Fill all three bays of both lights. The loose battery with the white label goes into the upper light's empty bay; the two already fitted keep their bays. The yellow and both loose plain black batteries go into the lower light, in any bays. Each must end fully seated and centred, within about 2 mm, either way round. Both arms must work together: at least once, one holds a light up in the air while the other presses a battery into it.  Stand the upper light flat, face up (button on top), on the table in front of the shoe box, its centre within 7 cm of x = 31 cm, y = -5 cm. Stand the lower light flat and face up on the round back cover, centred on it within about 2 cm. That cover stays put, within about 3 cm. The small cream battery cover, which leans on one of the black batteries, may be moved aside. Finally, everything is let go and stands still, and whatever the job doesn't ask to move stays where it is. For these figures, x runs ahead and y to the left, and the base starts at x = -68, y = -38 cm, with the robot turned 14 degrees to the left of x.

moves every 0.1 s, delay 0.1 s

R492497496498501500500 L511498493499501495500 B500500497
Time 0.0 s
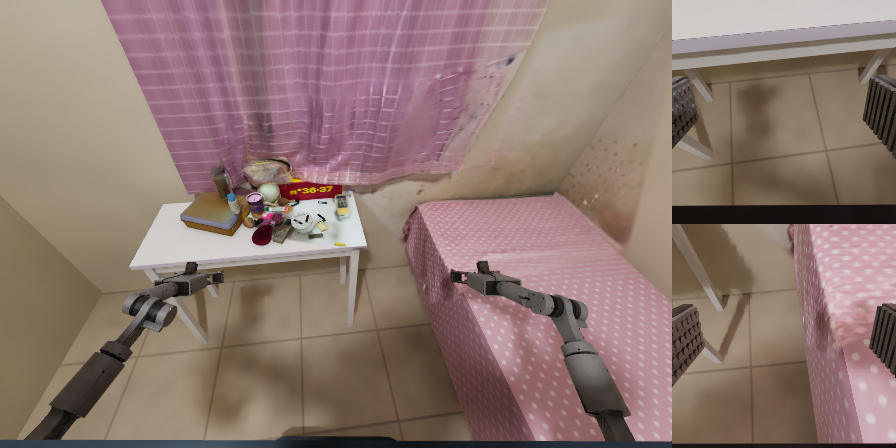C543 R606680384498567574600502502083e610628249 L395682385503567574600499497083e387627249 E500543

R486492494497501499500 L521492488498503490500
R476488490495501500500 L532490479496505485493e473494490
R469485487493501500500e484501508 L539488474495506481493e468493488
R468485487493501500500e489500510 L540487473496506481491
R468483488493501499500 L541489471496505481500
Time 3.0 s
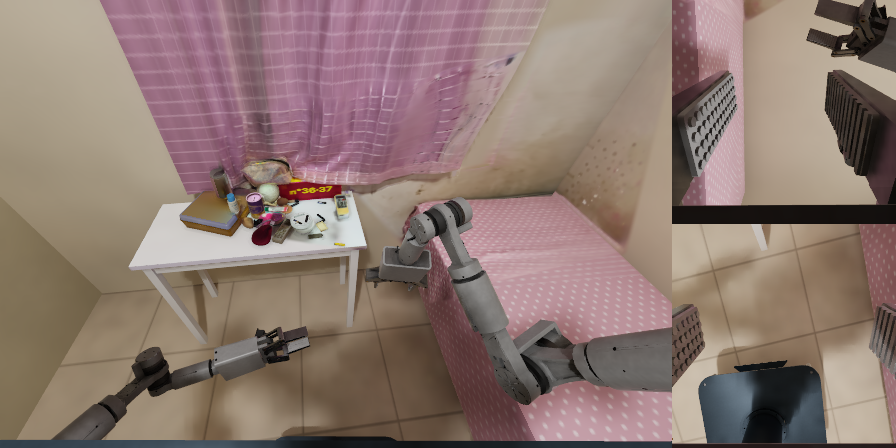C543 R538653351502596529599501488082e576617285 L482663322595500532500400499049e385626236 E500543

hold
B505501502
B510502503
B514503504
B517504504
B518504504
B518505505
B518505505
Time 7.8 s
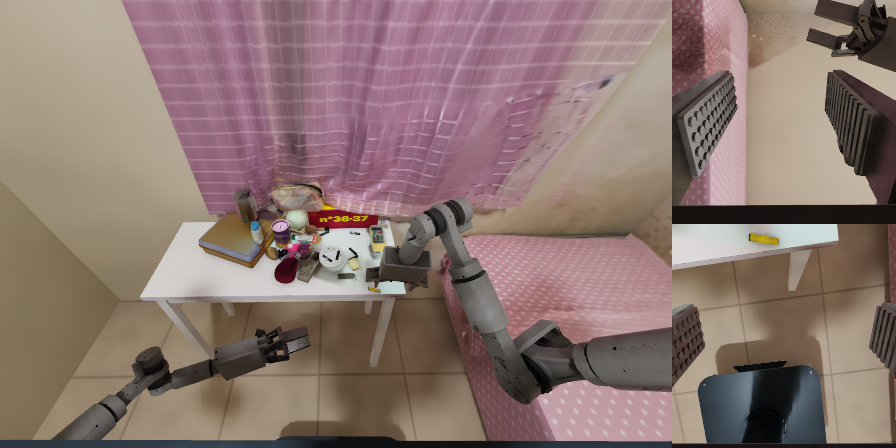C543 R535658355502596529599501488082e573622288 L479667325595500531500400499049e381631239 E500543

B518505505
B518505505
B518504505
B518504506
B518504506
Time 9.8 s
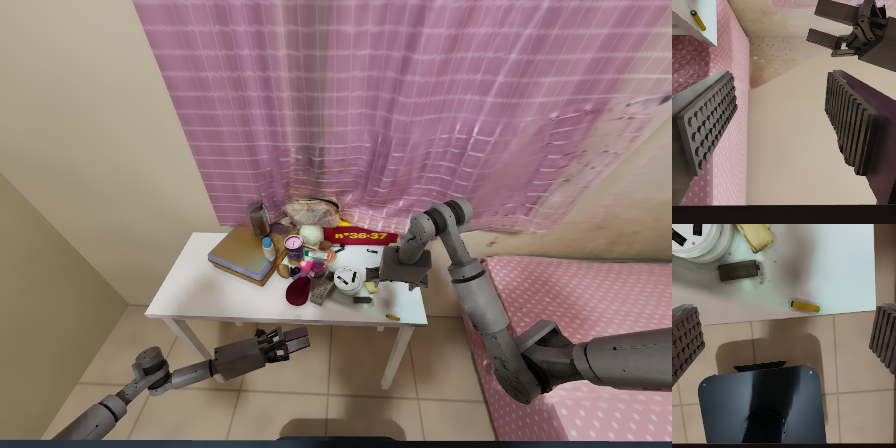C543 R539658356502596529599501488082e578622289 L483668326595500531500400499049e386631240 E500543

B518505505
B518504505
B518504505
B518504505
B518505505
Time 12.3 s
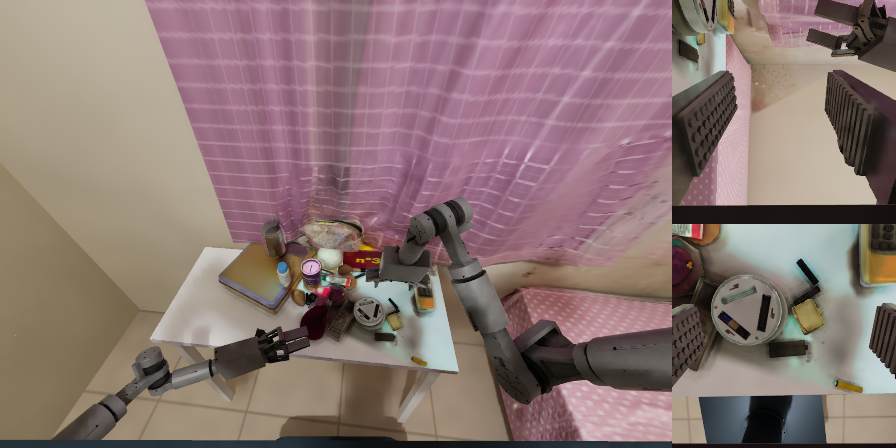C543 R538657359502596529599501488082e576621293 L482667330595500531500400499049e385630244 E500543

B518505505
B518505505
B518504506
B518504506
B518504505
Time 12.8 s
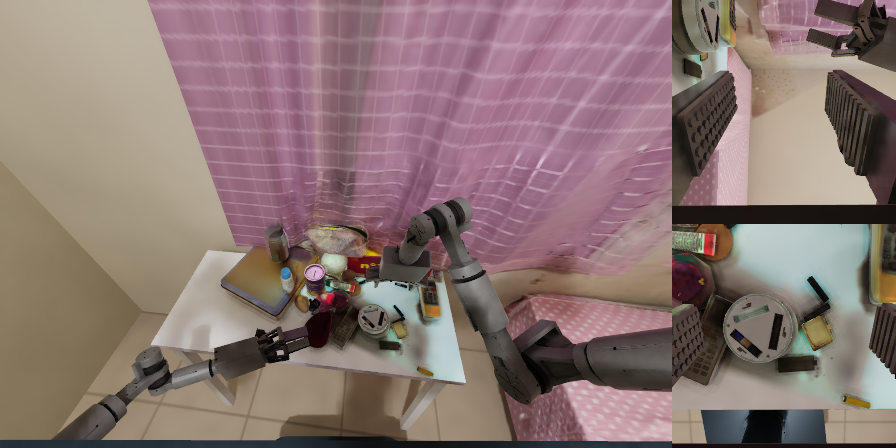C543 R537657359502596529599501488082e576621292 L481666329595500532500400499049e384630242 E500543

B513503504
B509503502
hold
hold
hold
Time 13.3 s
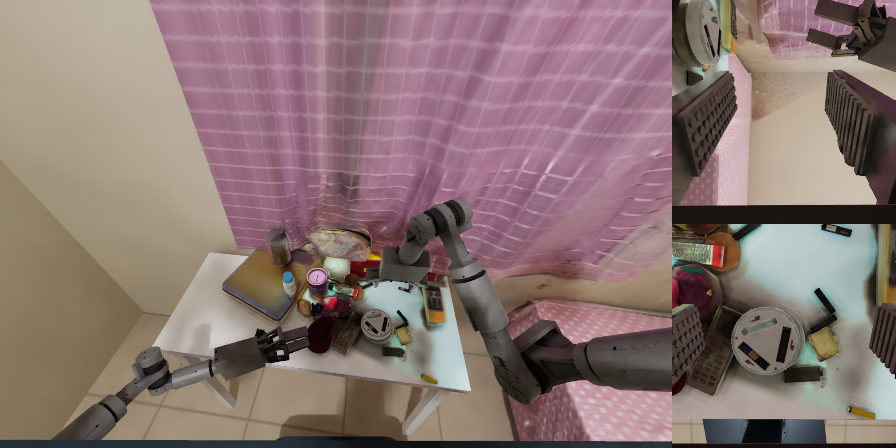C543 R540661358502596529599501488082e579625291 L484670328595500532500400499049e387634241 E500543

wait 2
R505510507501502500495
R511519513502503499495
R520531518504505499489e530506499
R523538523507506499492e537506499
R529542524507506497489
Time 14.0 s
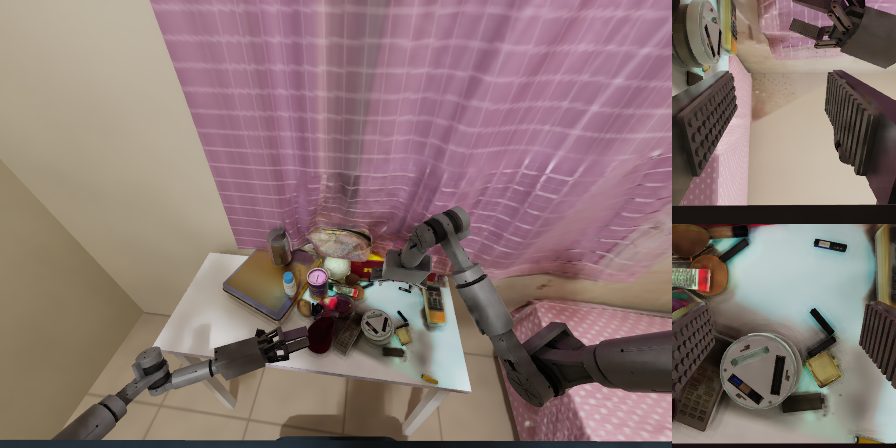C543 R545670366504594535598502482073e585626291 L484670328595500532500400499049e387634241 E500543

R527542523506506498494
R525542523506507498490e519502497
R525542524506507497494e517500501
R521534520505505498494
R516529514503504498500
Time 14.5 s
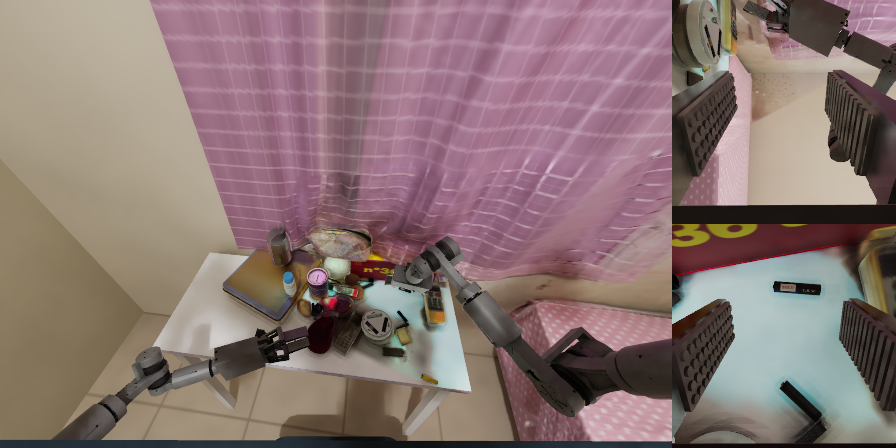C543 R557692379512588545596501472057e596628288 L484670328595500532500400499049e387634241 E500543

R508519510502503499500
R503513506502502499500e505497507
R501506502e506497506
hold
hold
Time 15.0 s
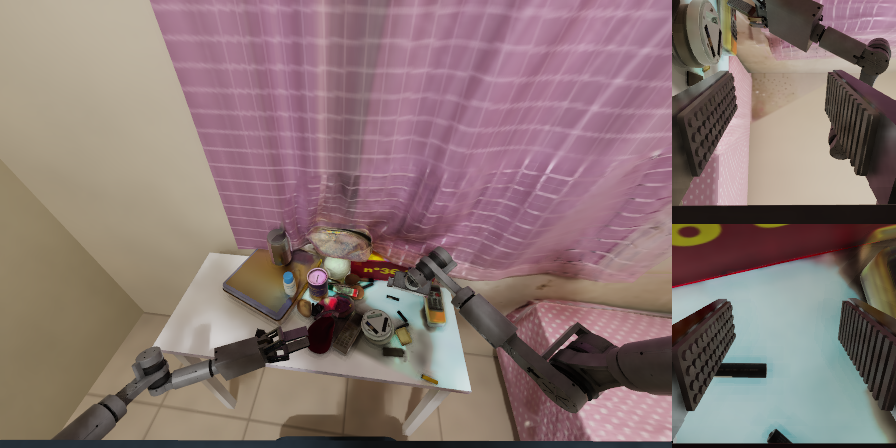C543 R561699383516586548595501467056e597628290 L484670328595500532500400499049e387634241 E500543

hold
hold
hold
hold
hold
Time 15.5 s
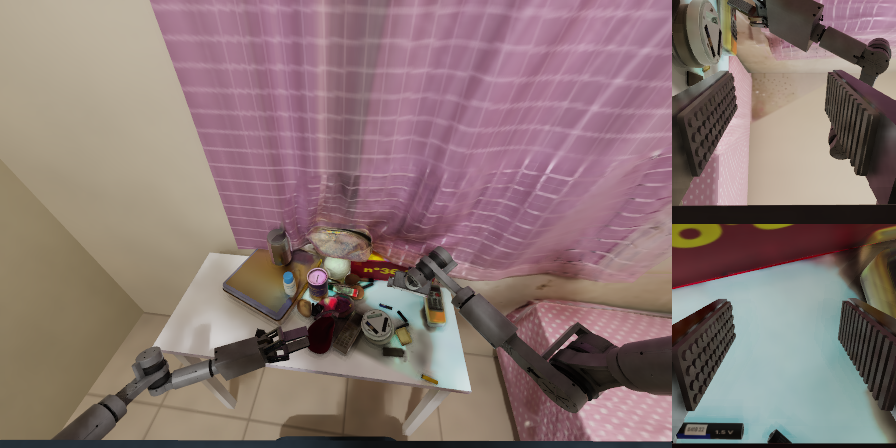C543 R561699383516586548595501467056e596628290 L484670328595500532500400499049e387634241 E500543

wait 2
R490496493493500503500
R479493487486500505500
R469491482479500508500
R462490478474500510500e477474541
R468494482478500508500e482474538
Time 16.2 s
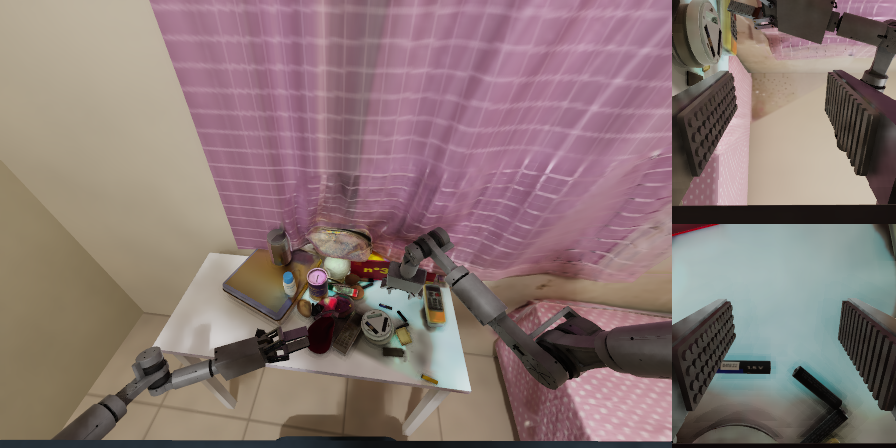C543 R551698375508597524594501467056e591623298 L484670328595500532500400499049e387634241 E500543

R477497489482500506500
R489504495488500504500
R497509499493500503500
R499505501496500502500
hold
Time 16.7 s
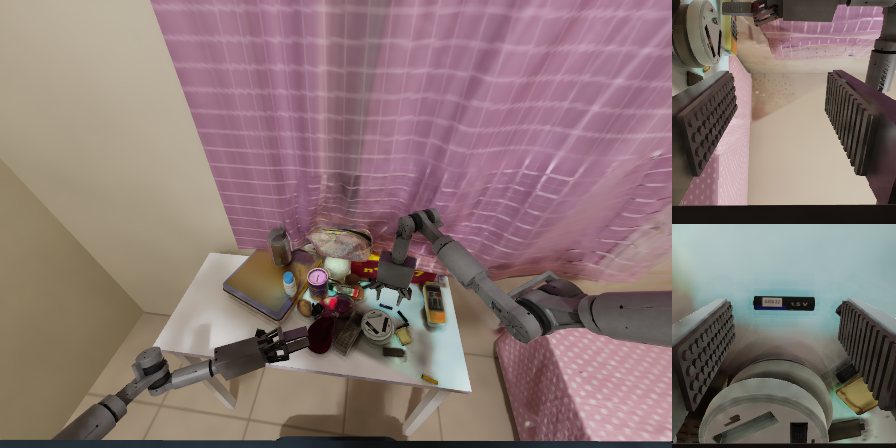C543 R544699370499600498595500467056e584614311 L484670328595500532500400499049e387634241 E500543

hold
hold
hold
R499509500501502499500
R497518501502503499500
R498518499
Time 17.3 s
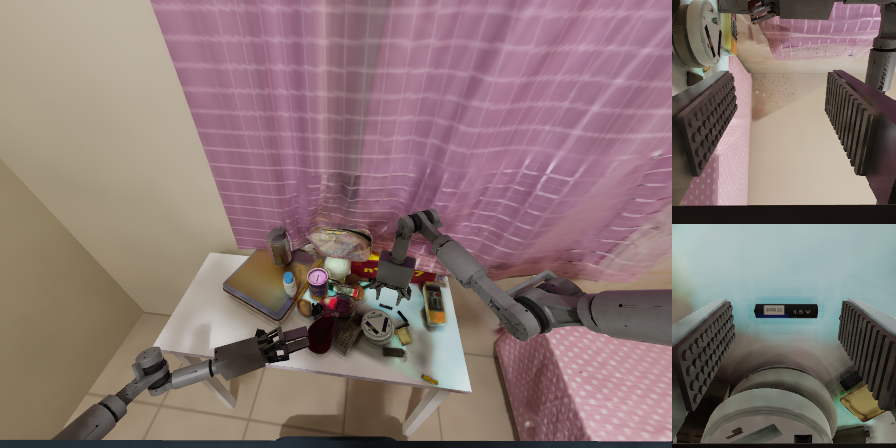C543 R543700372499600499594501466056e584613311 L484670328595500532500400499049e387634241 E500543

R499517498
R500512499e502495506
R500506499e504495506
R502502501500500499495
R501500501500500500495
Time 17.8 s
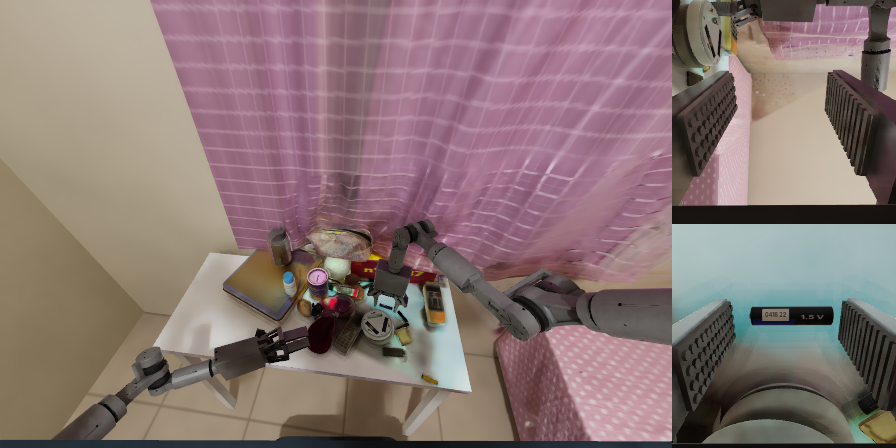C543 R542708370499600499594501465056e583613311 L484670328595500532500400499049e387634241 E500543

R500500500500500500491
R500500500500500500491
R500500500500500500491
R500500500500500500493
R500500500500500500495
